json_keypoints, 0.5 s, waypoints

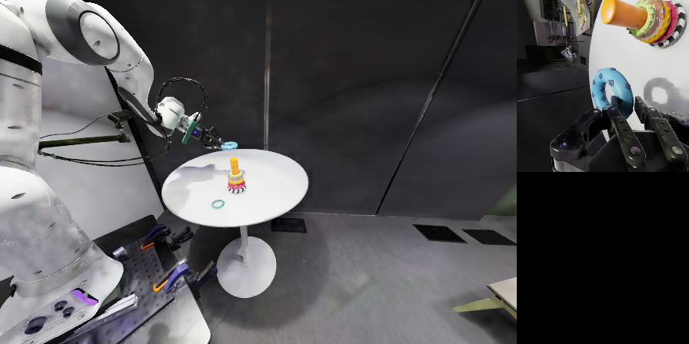R 610 255 216, 61 -55 -57, -41 39 -82, 27. Camera 192 -485 498, 61 63 -49, 72 -70 -1
{"arm": {"points": [537.2, 321.7, 284.6, 619.9, 246.3, 235.6, 600.8, 264.7, 197.1]}}

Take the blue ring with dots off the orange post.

{"arm": {"points": [709.6, 291.2, 170.1, 798.1, 236.5, 109.6, 788.6, 242.8, 93.1]}}
